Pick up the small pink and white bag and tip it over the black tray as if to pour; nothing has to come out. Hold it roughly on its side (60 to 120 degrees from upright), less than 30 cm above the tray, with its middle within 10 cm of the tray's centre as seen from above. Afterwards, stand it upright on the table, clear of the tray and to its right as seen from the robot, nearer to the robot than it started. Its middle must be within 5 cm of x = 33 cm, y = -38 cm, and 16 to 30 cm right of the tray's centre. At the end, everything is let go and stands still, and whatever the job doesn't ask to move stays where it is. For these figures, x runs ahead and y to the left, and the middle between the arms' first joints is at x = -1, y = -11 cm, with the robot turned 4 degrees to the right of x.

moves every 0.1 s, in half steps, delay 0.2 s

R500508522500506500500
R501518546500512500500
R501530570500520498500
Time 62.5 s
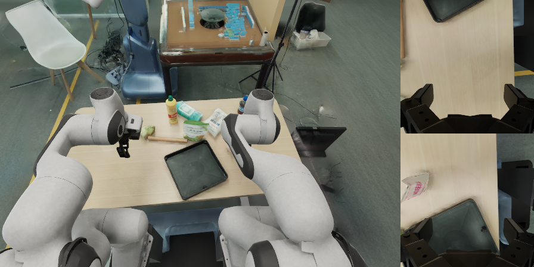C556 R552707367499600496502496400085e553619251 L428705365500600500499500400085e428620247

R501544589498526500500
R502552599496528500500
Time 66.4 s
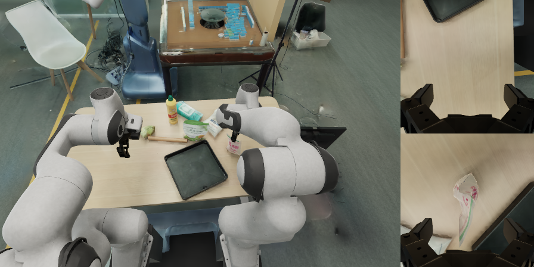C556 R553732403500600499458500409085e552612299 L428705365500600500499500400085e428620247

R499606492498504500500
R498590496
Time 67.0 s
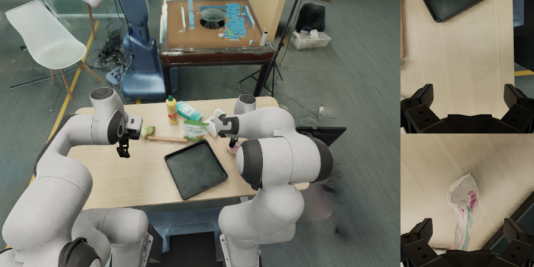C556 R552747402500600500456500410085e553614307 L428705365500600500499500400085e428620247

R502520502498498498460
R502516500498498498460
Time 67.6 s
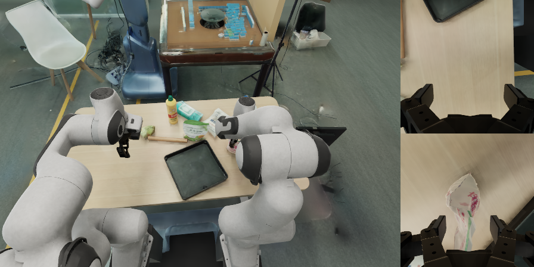C556 R552750402499600500456500410045e553615310 L428705365500600500499500400085e428620247

R502488498498498498466
R502470498498498498479
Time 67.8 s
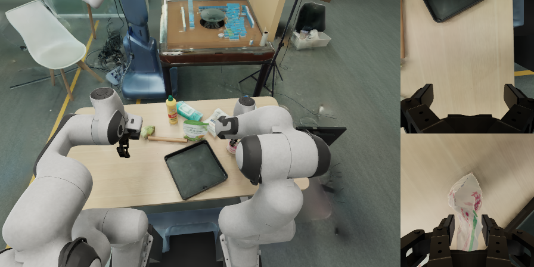C556 R552750402499600501456500410021e553615310 L428705365500600500499500400085e428620247

R498438496498498498481
R493408493498498498481
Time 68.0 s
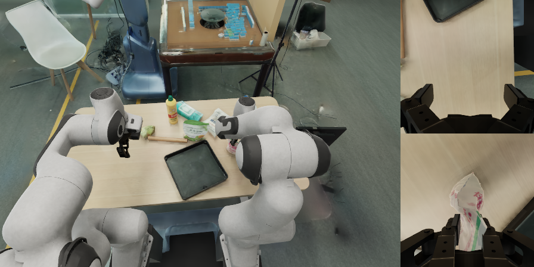C556 R552750402499600501456500410019e553615310 L428705365500600500499500400085e428620247

R483392486498498498481
R476390479
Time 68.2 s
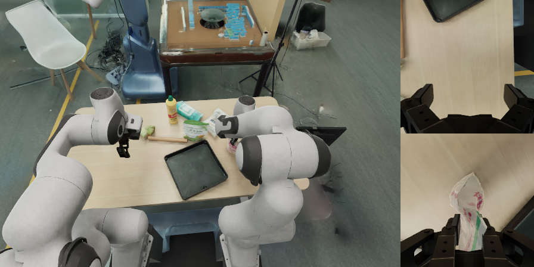C556 R552747403500600500456500410019e553614308 L428705365500600500499500400085e428620247

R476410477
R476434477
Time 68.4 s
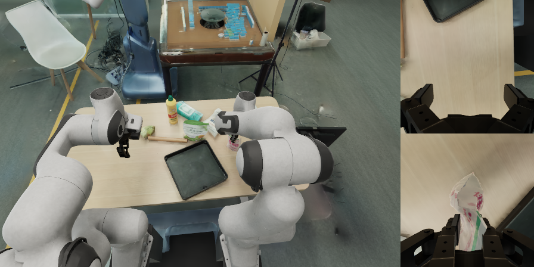C556 R551739403500600500457500410019e552613303 L428705365500600500499500400085e428620247

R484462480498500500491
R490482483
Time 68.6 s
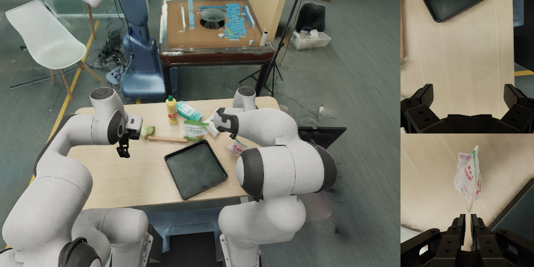C556 R549733402501600501457501410001e551612298 L428705365500600500499500400085e428620247

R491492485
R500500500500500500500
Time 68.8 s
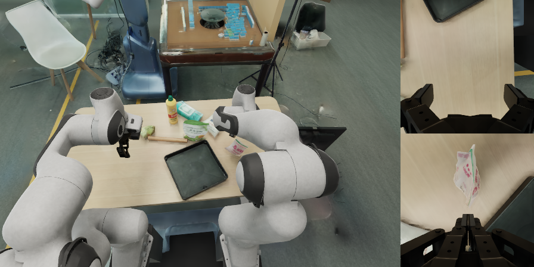C556 R549731402501600501457502410001e551612296 L428705365500600500499500400085e428620247

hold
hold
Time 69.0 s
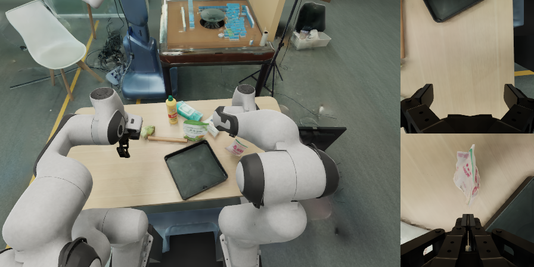C556 R549731402501600501457502410001e551612296 L428705365500600500499500400085e428620247

hold
R513492493503496506540
R526482487509492513540
R549478473514486524540
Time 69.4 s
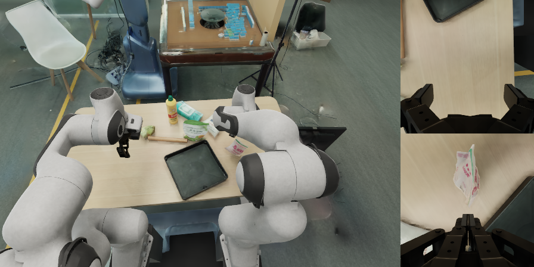C556 R549731402501600501457502410001e551612296 L428705365500600500499500400085e428620247

R567474459519482532540
R559478458517484528540
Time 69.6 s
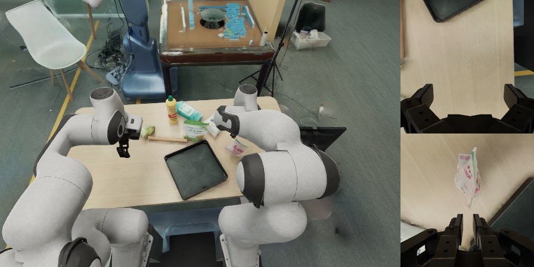C556 R551731402497600503459501409027e552612295 L428705365500600500499500400085e428620247

R555486455519486528540
R542494460519486526533
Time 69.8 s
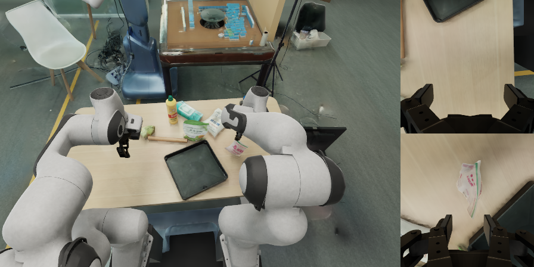C556 R556730400491599505462501408045e553611292 L428705365500600500499500400085e428620247

R536500465519484526521
R527502473516488520508
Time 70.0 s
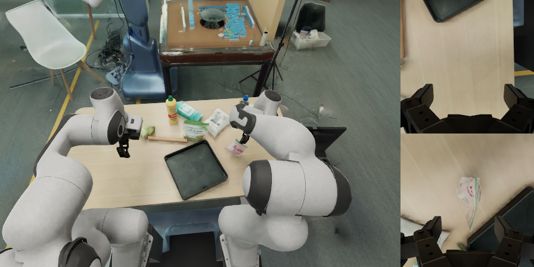C556 R562729396482598509465502407077e555611288 L428705365500600500499500400085e428620247

R518506478516488520500
R510506485516488520500
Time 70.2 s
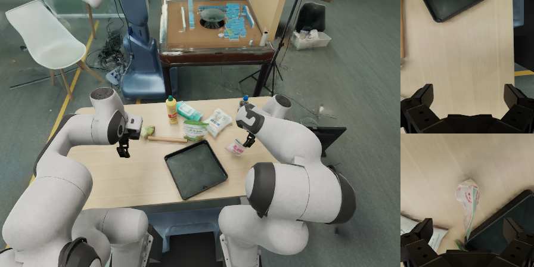C556 R566730394477597512467503406085e556611286 L428705365500600500499500400085e428620247

R505506488516488520500
R505506488514490518500
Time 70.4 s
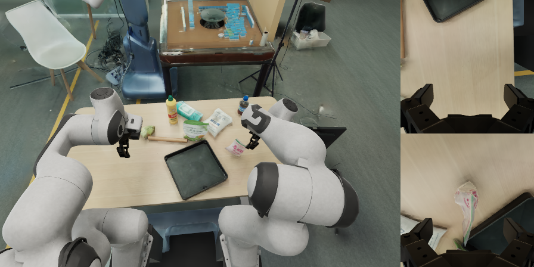C556 R567730393474596513468504405085e557611285 L428705365500600500499500400085e428620247

R505506490513490515500
R501504492511490513500
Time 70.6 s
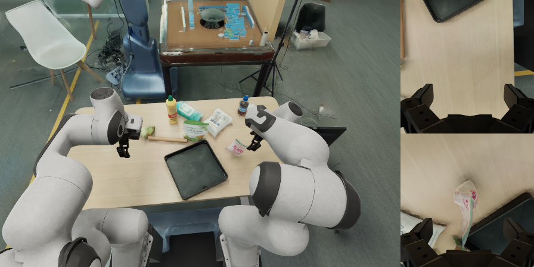C556 R568731392469594515470505405085e558611285 L428705365500600500499500400085e428620247

R494508495511490515500
R490512499512488519500
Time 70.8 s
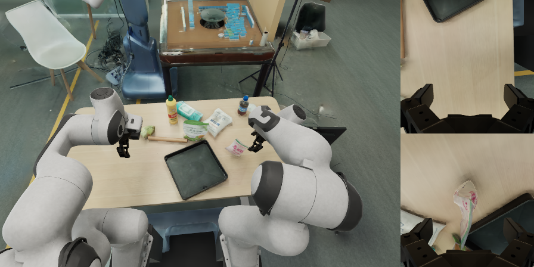C556 R570732391466592517472507404085e558611285 L428705365500600500499500400085e428620247

R490512499510490517500
R494512499507492511500
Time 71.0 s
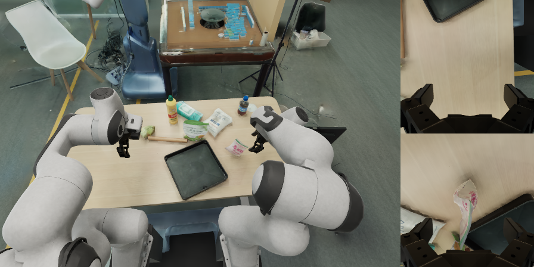C556 R570732391464591518473508404085e559612285 L428705365500600500499500400085e428620247

R494510501503494506500
R492506503503494506500
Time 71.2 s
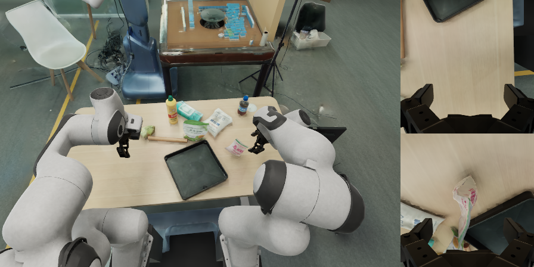C556 R569732391460590520474510404085e559612285 L428705365500600500499500400085e428620247

R491506505503494506500
R493506505501496506500
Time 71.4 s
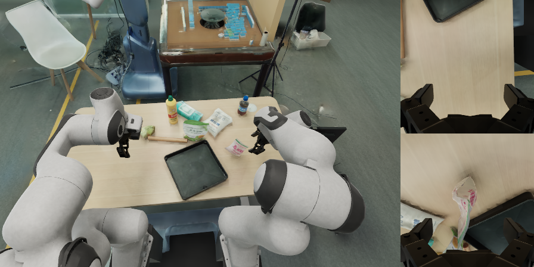C556 R570733390460589520474510404085e560612285 L428705365500600500499500400085e428620247

R498506504
R500504504
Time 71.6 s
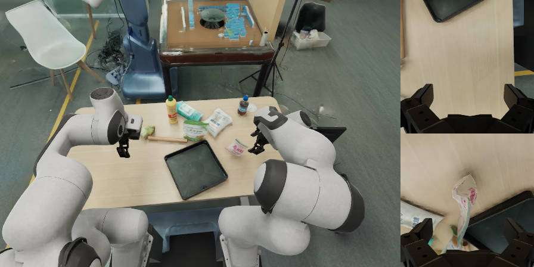C556 R569733390458589520475510404085e560612285 L428705365500600500499500400085e428620247

R501500506
R501498506
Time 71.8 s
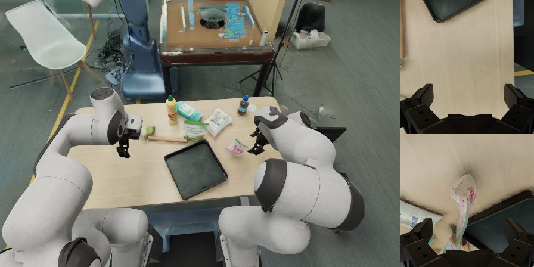C556 R568734390457588520475510404085e560612286 L428705365500600500499500400085e428620247

R501496506
R500498504
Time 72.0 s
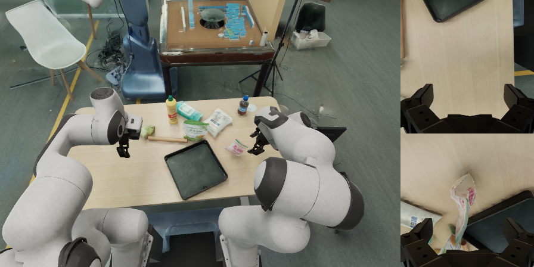C556 R568734390457588520476510403085e560612287 L428705365500600500499500400085e428620247

hold
hold
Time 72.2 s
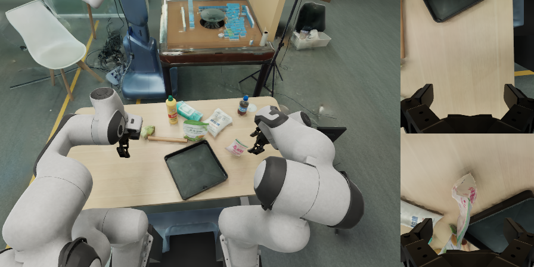C556 R569733391457588520476510403085e560612287 L428705365500600500499500400085e428620247

hold
hold
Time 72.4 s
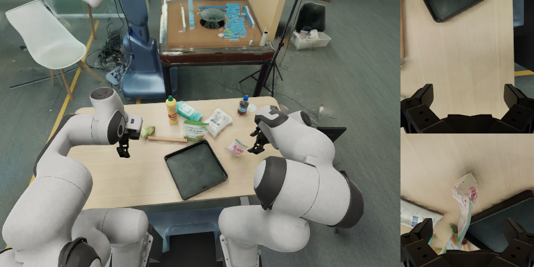C556 R568733391457588520476510403085e560612287 L428705365500600500499500400085e428620247

R485526505500500498500
R473550511498502496500
R475550511
R473570511499502492500
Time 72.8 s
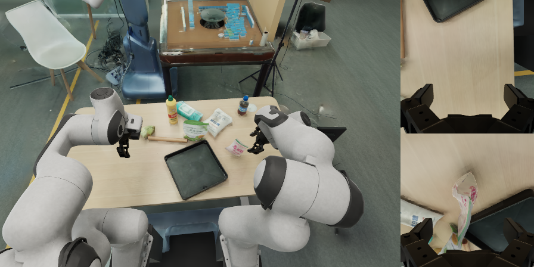C556 R567734392456587520475510404085e560612289 L428705365500600500499500400085e428620247

R469580513499500494500
R475570509501500494500
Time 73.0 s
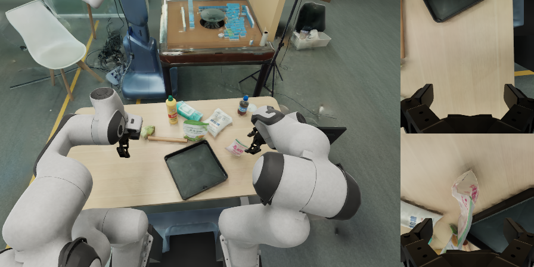C556 R565738393456588520475509404085e560612292 L428705365500600500499500400085e428620247

R481562506499500494500
R487550509501500494500
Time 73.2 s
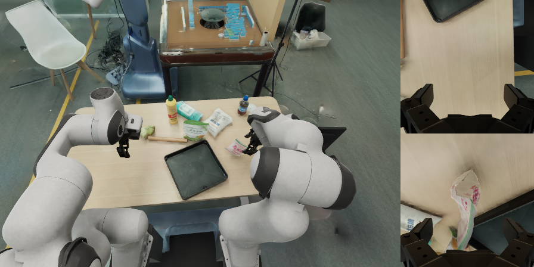C556 R561744394456588519475509404085e559612298 L428705365500600500499500400085e428620247

R491532509503500494500
R495522512503500494500
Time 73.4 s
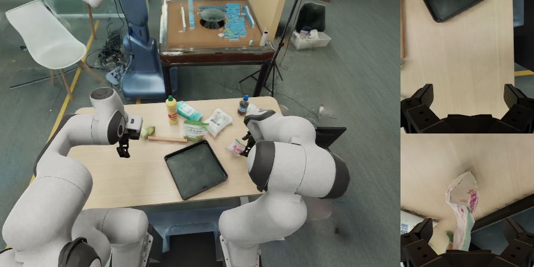C556 R560749394457588518475508403085e558613302 L428705365500600500499500400085e428620247

R499512510503500494460
R501506508503502494460
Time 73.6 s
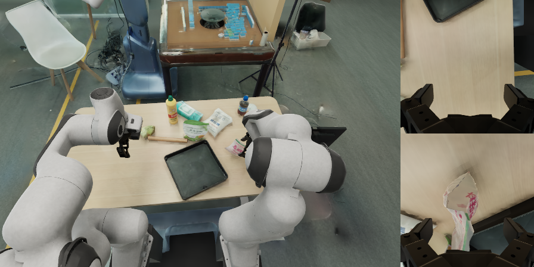C556 R559751394457588518475508403085e558613304 L428705365500600500499500400085e428620247

R503502506503502494460
R504500504502502496460
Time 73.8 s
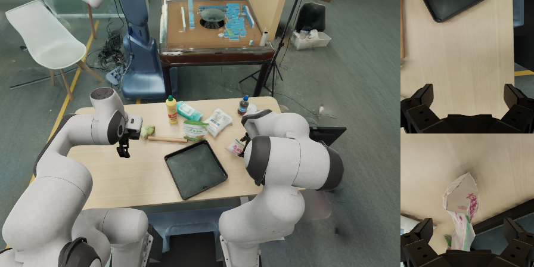C556 R559751395457588518475508403069e557614305 L428705365500600500499500400085e428620247

R504496502502500496460
R506494503502500496460
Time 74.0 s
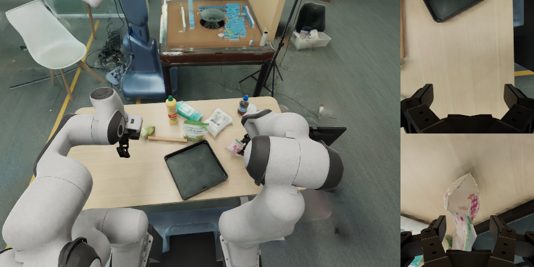C556 R559751395457588519475508403049e557614305 L428705365500600500499500400085e428620247

R504476502502500496466
R504460500502500496478
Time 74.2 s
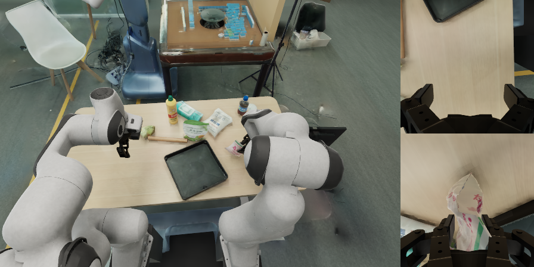C556 R559751395457588519475509404022e557614305 L428705365500600500499500400085e428620247

R498430498500500496479
R491400493500500496479
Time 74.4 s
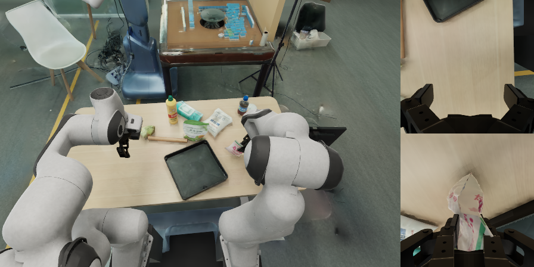C556 R559751395457588519475509404021e557614305 L428705365500600500499500400085e428620247

R479384486502502498479
R472382479
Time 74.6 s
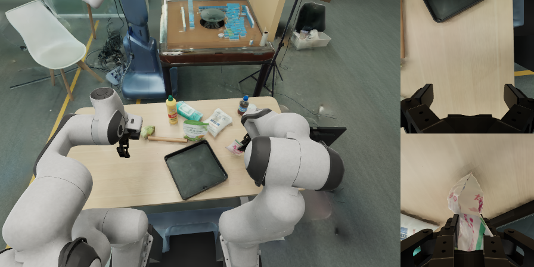C556 R559748396459589518476509403021e558613302 L428705365500600500499500400085e428620247

R475404471
R482430464
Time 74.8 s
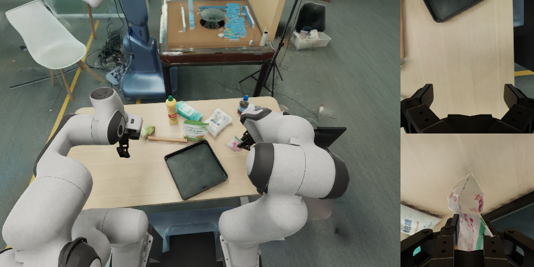C556 R557740398459589519476510403021e558612296 L428705365500600500499500400085e428620247

R492458463
R499476466
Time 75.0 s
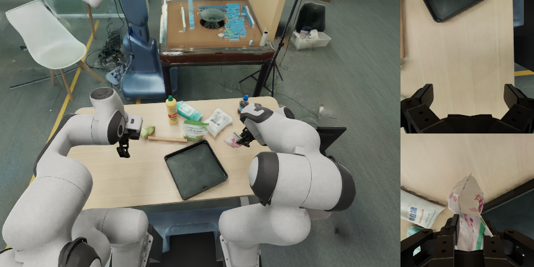C556 R555734398458588521476511404021e558612291 L428705365500600500499500400085e428620247

R503486468
R505490472
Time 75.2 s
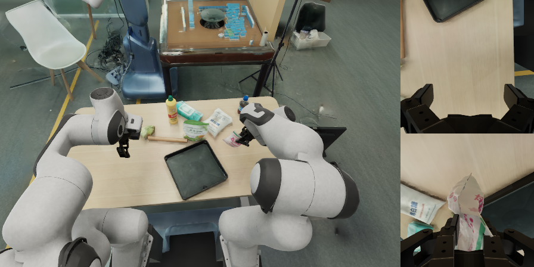C556 R554732397457588521476511404021e558611289 L428705365500600500499500400085e428620247

R505488472
R504486478
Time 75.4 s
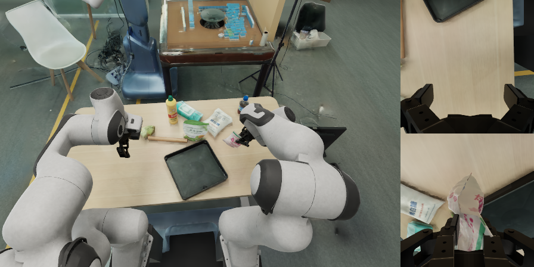C556 R554732396458588520475510404021e558611288 L428705365500600500499500400085e428620247

R502484484
R499488490
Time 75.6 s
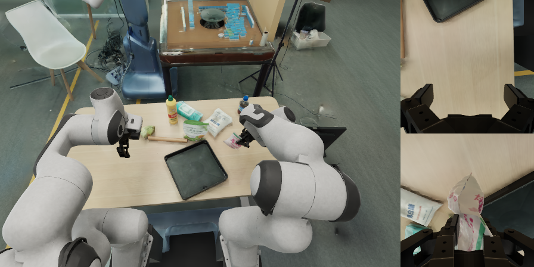C556 R555732394459589519475509404021e558611286 L428705365500600500499500400085e428620247

R498494496
hold
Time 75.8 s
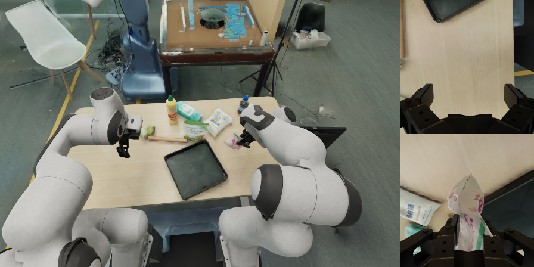C556 R555731393459589520475510404021e558611284 L428705365500600500499500400085e428620247

R502504502
R502506504
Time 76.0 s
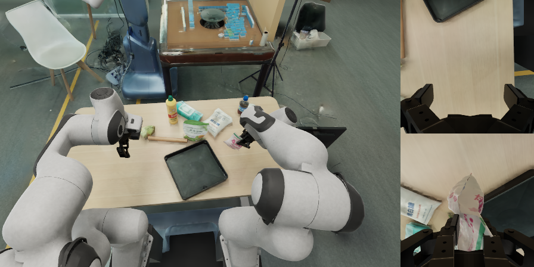C556 R555730393459589520475511404021e558612283 L428705365500600500499500400085e428620247

R501506506
R501506506
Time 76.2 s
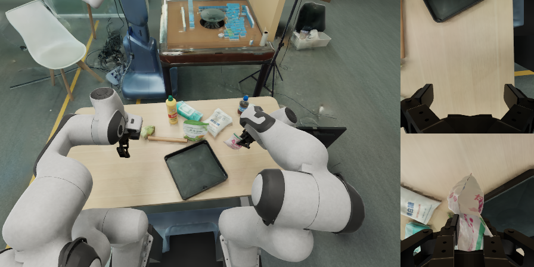C556 R555730393459589520475511404021e558612282 L428705365500600500499500400085e428620247

R501506506
R501506506
R501506506
R501506506
R501504506
R501502506
R501500506
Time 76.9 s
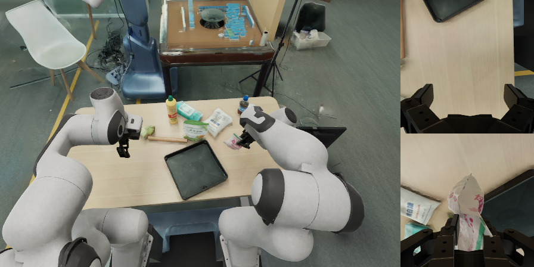C556 R555730392459589520475510404021e558612283 L428705365500600500499500400085e428620247

R501498506
R500498504
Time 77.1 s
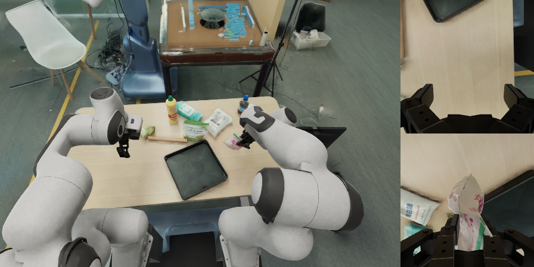C556 R555731393459589520475510404021e558612283 L428705365500600500499500400085e428620247

hold
hold
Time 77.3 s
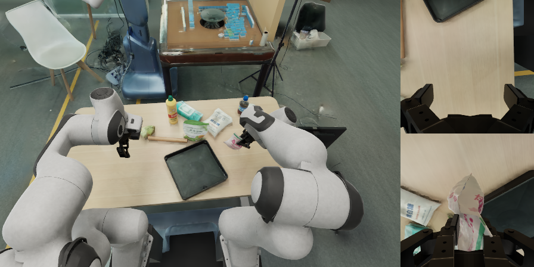C556 R555731393459589520475510404021e558611284 L428705365500600500499500400085e428620247

hold
hold
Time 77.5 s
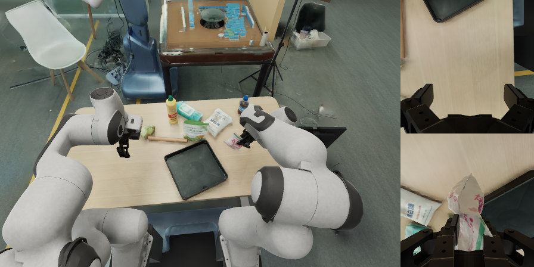C556 R555731393459589520475510404021e558611284 L428705365500600500499500400085e428620247

R475498491498492502490
R451496483498484502490
R426494474498476502490
R413490469498472502490
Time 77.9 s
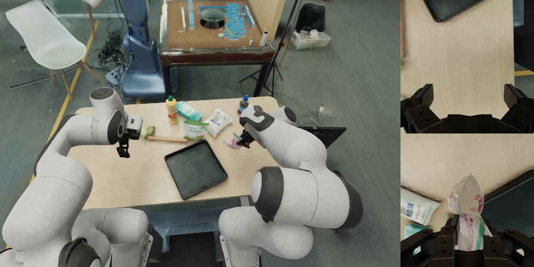C556 R553731393458589518477509403021e558611284 L428705365500600500499500400085e428620247

R407488464500470502490
R406484458501470506490
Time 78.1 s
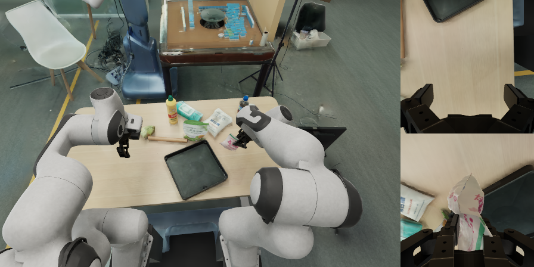C556 R548731392458589515481508402021e558611284 L428705365500600500499500400085e428620247

R408482454501470512490
R410480453502472518490
